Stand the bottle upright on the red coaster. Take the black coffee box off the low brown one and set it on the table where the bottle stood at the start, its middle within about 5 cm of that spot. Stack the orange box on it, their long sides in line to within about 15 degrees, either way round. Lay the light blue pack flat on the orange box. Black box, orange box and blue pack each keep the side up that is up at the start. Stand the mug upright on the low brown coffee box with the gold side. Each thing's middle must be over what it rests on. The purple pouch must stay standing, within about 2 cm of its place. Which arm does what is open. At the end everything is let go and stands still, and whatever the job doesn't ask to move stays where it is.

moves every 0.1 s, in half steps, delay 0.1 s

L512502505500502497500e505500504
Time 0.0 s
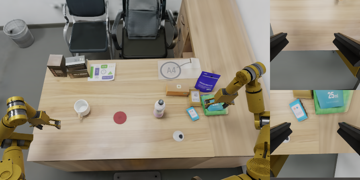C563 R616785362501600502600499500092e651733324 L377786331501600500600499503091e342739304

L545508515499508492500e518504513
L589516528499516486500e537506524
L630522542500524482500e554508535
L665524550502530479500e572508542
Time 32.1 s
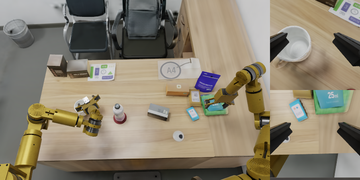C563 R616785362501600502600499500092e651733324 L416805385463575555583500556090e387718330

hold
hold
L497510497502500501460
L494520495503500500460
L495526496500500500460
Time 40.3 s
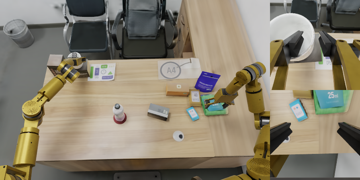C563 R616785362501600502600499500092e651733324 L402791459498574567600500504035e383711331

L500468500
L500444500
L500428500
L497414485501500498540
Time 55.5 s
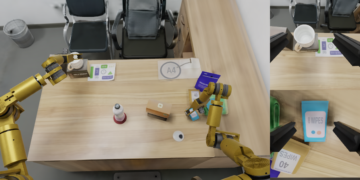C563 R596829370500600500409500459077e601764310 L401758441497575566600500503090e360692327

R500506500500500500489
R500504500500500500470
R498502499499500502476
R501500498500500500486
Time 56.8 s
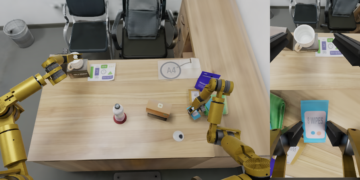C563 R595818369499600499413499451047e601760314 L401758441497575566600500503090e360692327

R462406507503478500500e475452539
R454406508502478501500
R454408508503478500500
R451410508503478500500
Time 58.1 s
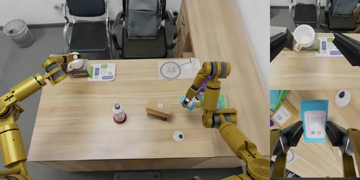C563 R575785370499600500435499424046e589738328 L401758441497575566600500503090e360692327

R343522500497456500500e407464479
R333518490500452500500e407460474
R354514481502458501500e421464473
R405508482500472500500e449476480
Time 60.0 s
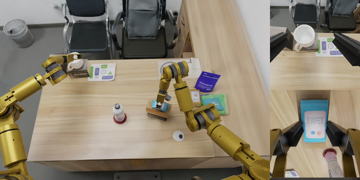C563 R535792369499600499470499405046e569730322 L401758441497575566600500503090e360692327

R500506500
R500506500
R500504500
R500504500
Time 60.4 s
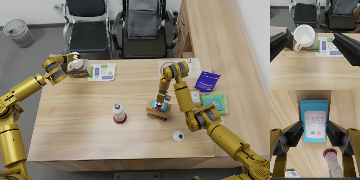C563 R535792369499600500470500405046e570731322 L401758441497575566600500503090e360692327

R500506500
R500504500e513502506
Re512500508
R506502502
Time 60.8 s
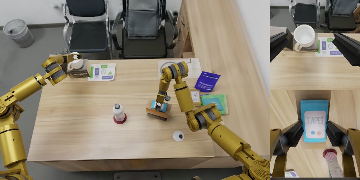C563 R535793369499600500470499405046e571731323 L401758441497575566600500503090e360692327

hold
hold
hold
R500500500500500500540
R500498500500500500540
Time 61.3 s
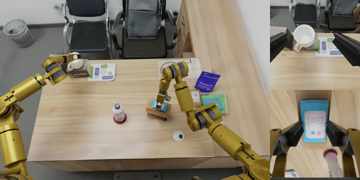C563 R535793369499600500470500405052e571731323 L401758441497575566600500503090e360692327

R500498500500500500534
R500498500500500500514
R500484500
R500472500
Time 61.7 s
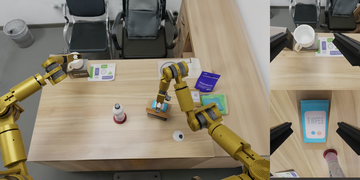C563 R535793369499600500470500405090e571730323 L401758441497575566600500503090e360692327

R503452497
R504440493
R510428488
R515422479e511468518
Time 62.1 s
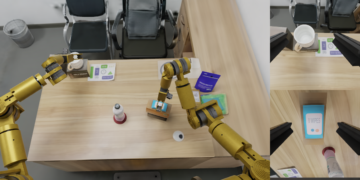C563 R537783367500600499470499405090e571726325 L401758441497575566600500503090e360692327

R519422474e516470519
R526424472
R522434474
R518444479
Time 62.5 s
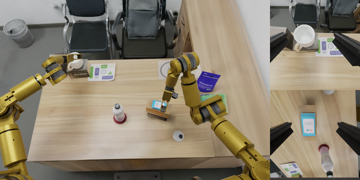C563 R541767361500600499470499405090e573720328 L401758441497575566600500503090e360692327

R509470489
R504492501
hold
hold
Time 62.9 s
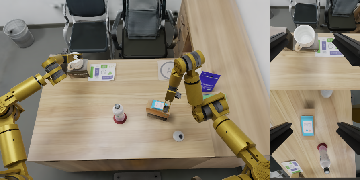C563 R543761358499600500470500405090e574718330 L401758441497575566600500503090e360692327

hold
hold
hold
hold
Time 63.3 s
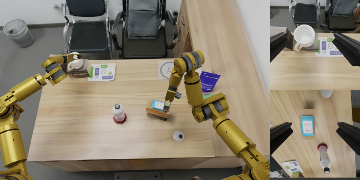C563 R543761358499600500470500405090e574718330 L401758441497575566600500503090e360692327

hold
hold
hold
hold
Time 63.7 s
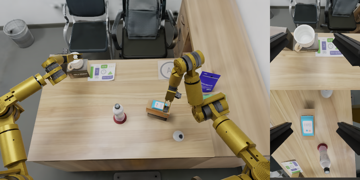C563 R543761358499600500470500405090e574718330 L401758441497575566600500503090e360692327

hold
hold
hold
hold
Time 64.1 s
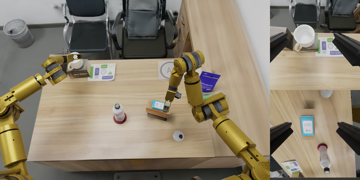C563 R543761358499600500470500405090e574718330 L401758441497575566600500503090e360692327

done
